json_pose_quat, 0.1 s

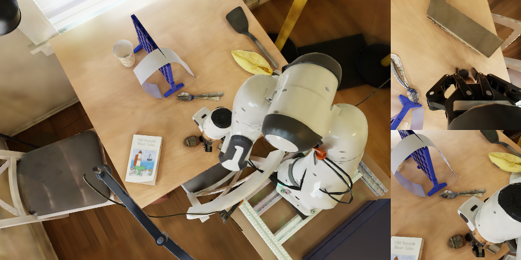R 337 185 12, 8 10 -99, -76 64 0, 45. Camera 161 366 1236, 19 -13 -97, -60 -80 -1
{"arm": {"position": [0.337, 0.185, 0.012], "rotation": [0.056, -0.420, 0.905, 0.028], "gripper": 0.045}}

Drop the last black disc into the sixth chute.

{"arm": {"position": [0.344, 0.189, -0.002], "rotation": [0.056, -0.422, 0.905, 0.027], "gripper": 0.044}}
